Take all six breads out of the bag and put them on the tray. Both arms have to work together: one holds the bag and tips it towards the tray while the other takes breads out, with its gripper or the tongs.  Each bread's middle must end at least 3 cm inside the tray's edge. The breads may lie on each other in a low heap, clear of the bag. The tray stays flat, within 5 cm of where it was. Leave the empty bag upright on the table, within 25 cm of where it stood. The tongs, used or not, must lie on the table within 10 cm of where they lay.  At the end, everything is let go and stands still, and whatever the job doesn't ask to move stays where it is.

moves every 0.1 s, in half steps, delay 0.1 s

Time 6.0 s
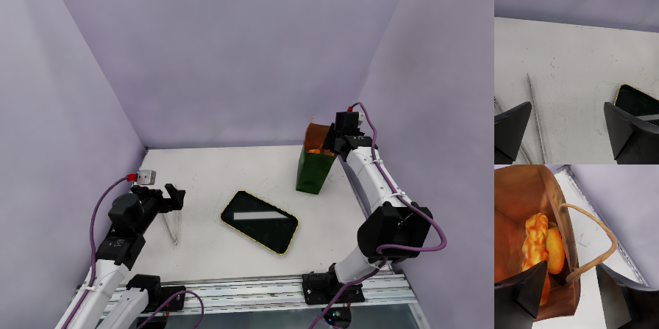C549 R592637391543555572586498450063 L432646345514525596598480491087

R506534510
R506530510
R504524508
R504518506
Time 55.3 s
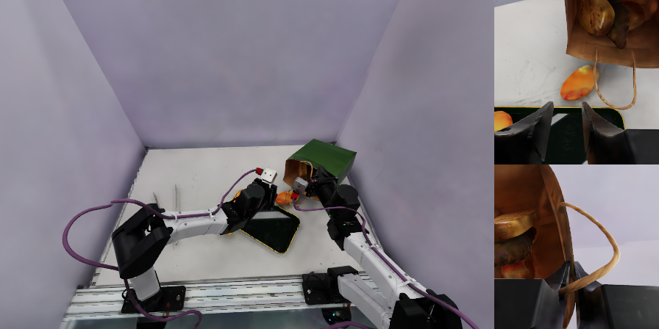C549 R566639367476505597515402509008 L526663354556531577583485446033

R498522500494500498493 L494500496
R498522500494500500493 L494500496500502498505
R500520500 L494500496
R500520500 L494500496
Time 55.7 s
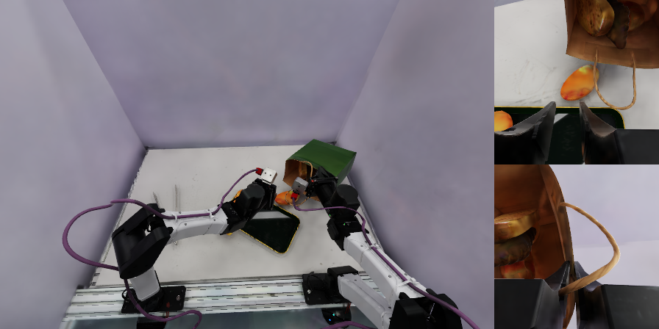C549 R566640368476505597515402509008 L526663354556531577583485446027

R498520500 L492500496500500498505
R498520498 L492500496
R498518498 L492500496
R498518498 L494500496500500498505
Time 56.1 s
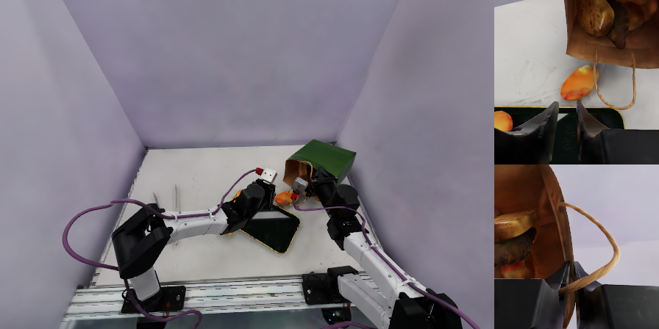C549 R566640368476505597515402509008 L526663354556531577583485446021

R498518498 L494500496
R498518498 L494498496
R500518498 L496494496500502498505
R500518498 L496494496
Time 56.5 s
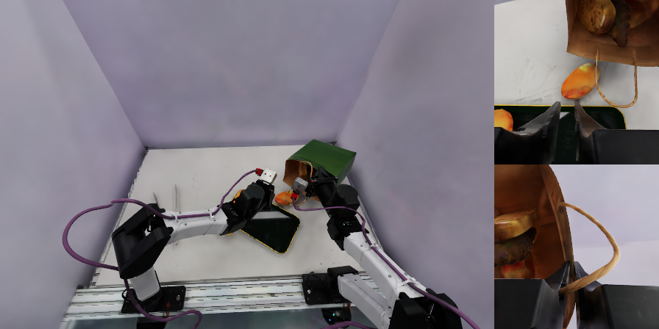C549 R566640368476505597515402509008 L525664354555532577583485446016

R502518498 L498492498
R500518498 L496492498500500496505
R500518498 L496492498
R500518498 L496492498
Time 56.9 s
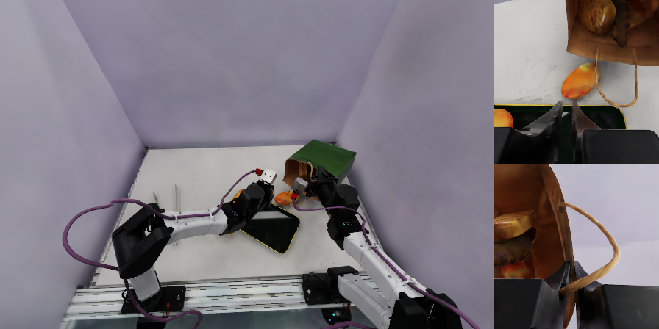C549 R566640368476505597515402509008 L525664354556532577583485446009

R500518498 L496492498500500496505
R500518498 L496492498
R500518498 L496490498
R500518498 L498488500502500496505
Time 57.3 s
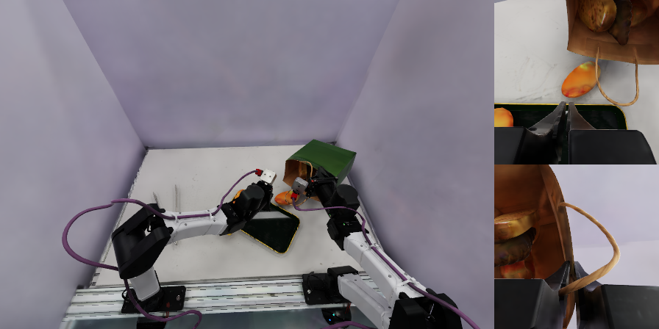C549 R566640368476505597515402509008 L525664353555532577583485446003

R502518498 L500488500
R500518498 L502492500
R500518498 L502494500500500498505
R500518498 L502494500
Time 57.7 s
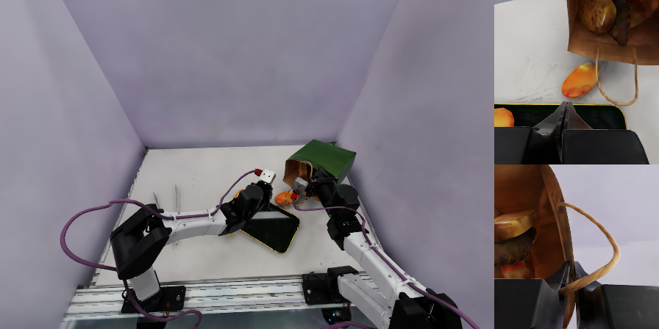C549 R566640368476505597515402509008 L524663353556532577583485446000

R500518498 L502494500
R502502500 L502492500502500498540
R500484500 L502494500502500498540
R500456500 L504498504500504500540
R500422502 L506502506500510502513
R500416500 L506504506500510504509
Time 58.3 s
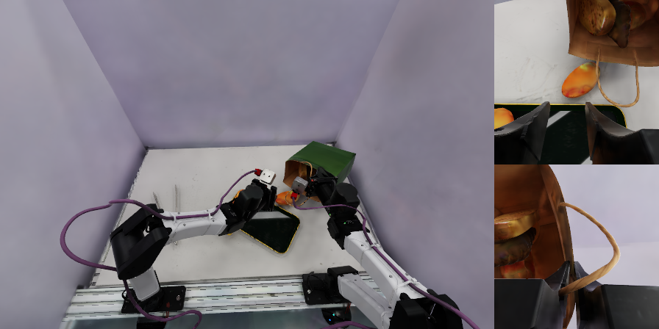C549 R566639368476508597515402512008 L524664354556532576583485446045

R502410498 L510510508500516508510
R500422496 L514518509499522512508
R502432496492500498493 L518522509499524514505
R502424496492500498493 L521534515497530518508
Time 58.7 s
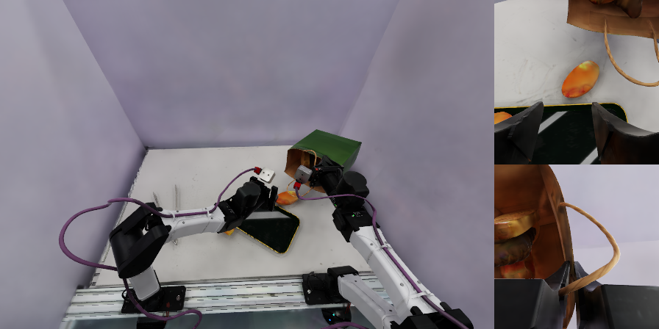C549 R566624369476505597515401508008 L524664355560533573579486441058

R502420496492500498493 L527542517497536522507
R498442498492500500493 L527540515497534520506
R498456500490500500493 L527548513495538522508
R498474502488500497493 L530550511495544524507
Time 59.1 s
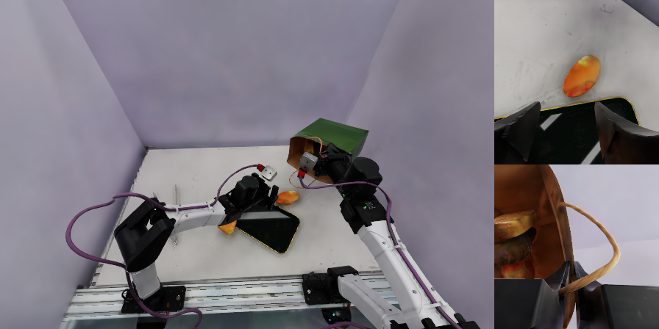C549 R566609368476502597515401506008 L525668357566538565572490432066

R500490502488500497493 L533552516495550526512
R502496500492500498493 L531560517495552528508
R502502498494500500493 L528562511495552530513
L526560505493550528508
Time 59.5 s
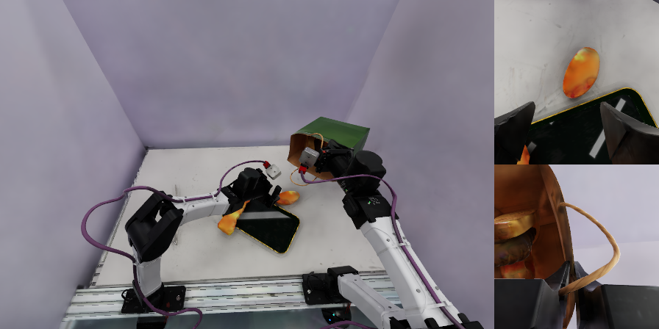C549 R566607369476506597515402509008 L528673362574545551559495419080

L522554499493544524505
R498496498 L518548497493538520500
R498496498 L514546497493532518500
R498494498 L514542497493528518500
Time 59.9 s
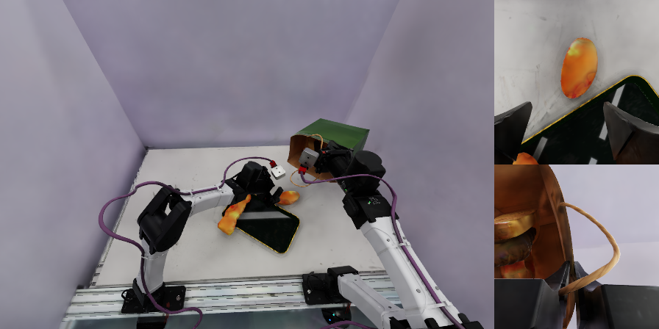C549 R566608369476507597515402511008 L530677363577552537544498410086

R498494500 L514538499493526516500
R498492500 L512538499493524514500
R498492500 L510538500493524514500
R498492500 L508538498493520512500
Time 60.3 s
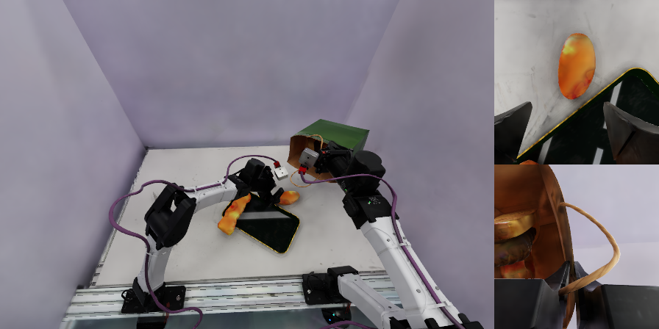C549 R566608369476508597515402511008 L531680364577556529535500406086

R498492500 L506532496494514510500
R498492500 L506526492494510508500
R498492500 L506522492494508506500
R500492500 L508518496496508504500
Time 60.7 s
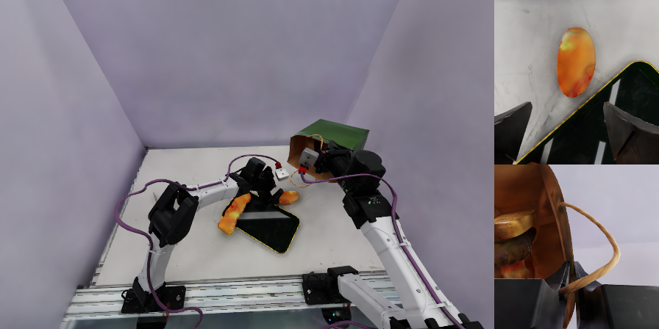C549 R566608369476508597515402511008 L531682364577559525531500405086

L510518496496506502500
L510516498496506502500
R498504500 L508518498496506502500
R498504500 L510518498496506502500
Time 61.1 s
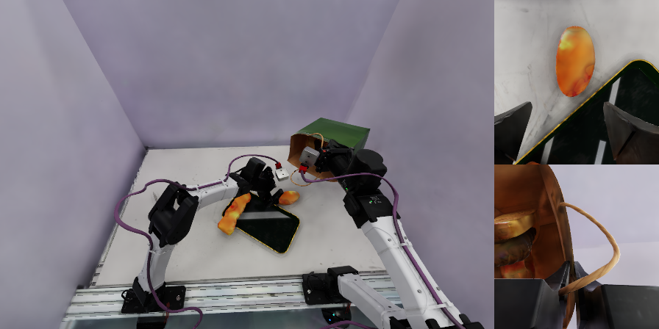C549 R566607369476507597515402511008 L531682364577559524530500405086

L510518498496506502500
L508518498496506502500
L508518498496506502500
L508518498496504502500
L508518498496504504500
L508518498496504504500
L508518498496504502500
L508518498496504504500
L508518498496504502500
L508518498496504504500
L508518498496504504500
L508518498496504502500
L508518500496504502500
L508518498496504502500
L508518498496504502500
L508518500496504504500
L508518498496504504500
L516524501496506504500
L526530503496508504500
L540542508496510504500
L552554508494512504500
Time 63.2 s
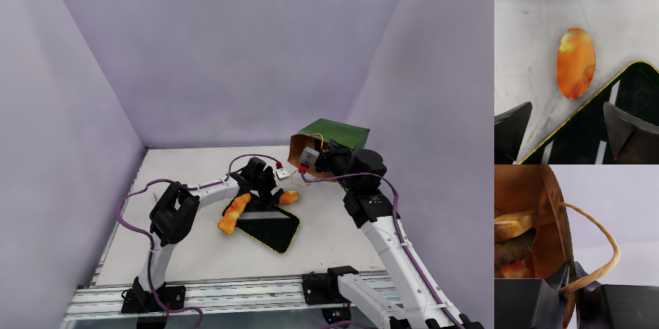C549 R566607369476507597515402511008 L532682365577559524530500405086

L560564507494512506500
L562566501492514506500
L552552490494514506500
L551546484494514504500
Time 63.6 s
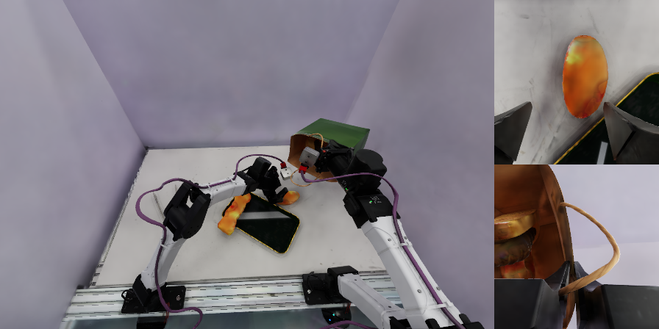C549 R566607369476507597515402511008 L538689370577560523529500404086

L547540482494512504500
L549538486496512502500
L539536482494510504500
L533540479494510504500
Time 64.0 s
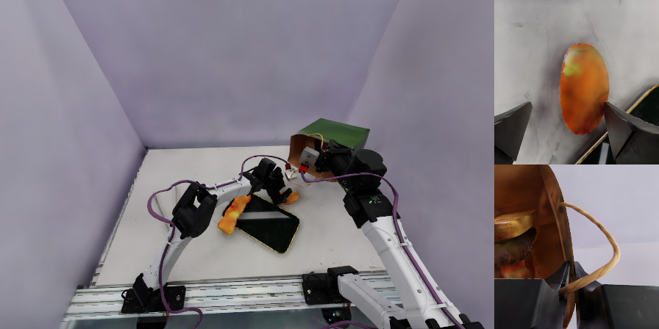C549 R566607369476507597515402511008 L543691371578559521526500404086

L531540479494508506500
L531540483494508506500
L531540483494506506500
L529542481494506506500
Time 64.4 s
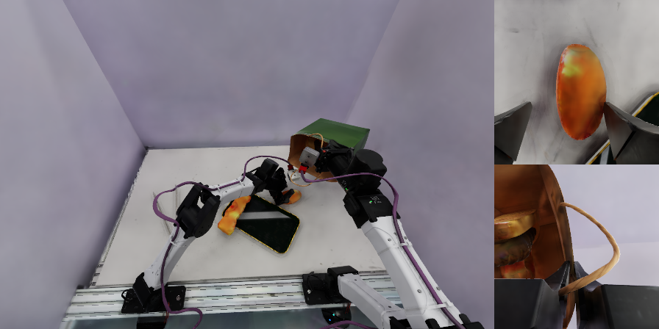C549 R566607369476507597515402511008 L545693371578559520525500403086

L527544479494506506500
L525540481494506506500
L521534483494504506494
L517528483494504506494
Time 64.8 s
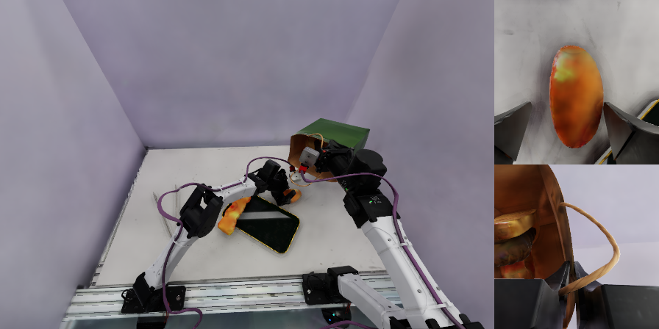C549 R566607369476507597515402511008 L547695371578560519524500403085

L515524481494504504488
L515524481496504504488
L515524481496504504488
L515524481496504504488
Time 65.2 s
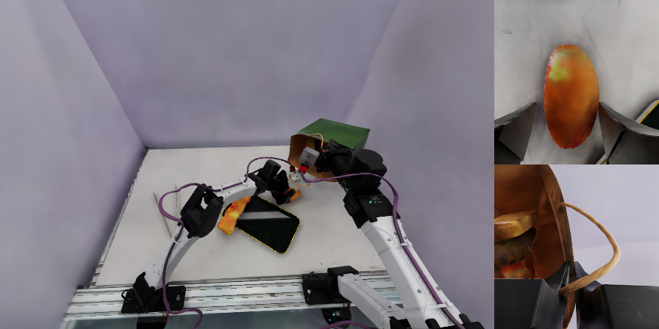C549 R566607369476507597515402511008 L547695371578560519524499403071

L515524481496504504488
L515524481496504504488
L515524481496504504488
L515524481496504504488
